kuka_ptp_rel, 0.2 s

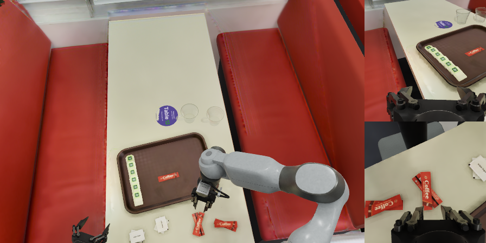R joints 44 65 -100 95 23 16 -60, 365 -51 71, -27 9 -96, 31 95 1, 35. L joints 117 -70 -71 -136 -23 32 31, 293 337 125, 79 -20 -59, -25 -97 -1, 89. Camera 61 -6 1308, 50 3 -87, 4 -100 -1

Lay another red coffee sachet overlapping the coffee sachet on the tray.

R: PTP_REL {A1 -0.12, A2 -0.14, A3 -0.17, A4 0.16, A5 -0.61, A6 1.11, A7 0.05}
R: GRIP(36.1)
